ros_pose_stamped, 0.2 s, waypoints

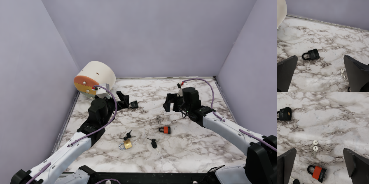R 378 -135 161, 79 31 -52, 23 -95 -22, 94. L 354 163 258, 97 -22 -10, -16 -91 37, 93. Camera -106 35 824, 66 3 -75, 1 -100 -3
right_pose: {position: {x: 0.3782, y: -0.1348, z: 0.1608}, orientation: {x: -0.872, y: -0.051, z: -0.463, w: 0.153}}
right_gripper: {position: 0.0938}
left_pose: {position: {x: 0.3540, y: 0.1628, z: 0.2579}, orientation: {x: 0.740, y: 0.060, z: 0.640, w: 0.198}}
left_gripper: {position: 0.0934}

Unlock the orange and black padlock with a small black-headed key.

right_pose: {position: {x: 0.3732, y: -0.1349, z: 0.1558}, orientation: {x: -0.879, y: -0.069, z: -0.449, w: 0.141}}
left_pose: {position: {x: 0.3490, y: 0.1628, z: 0.2529}, orientation: {x: 0.740, y: 0.060, z: 0.640, w: 0.198}}
left_gripper: {position: 0.0874}
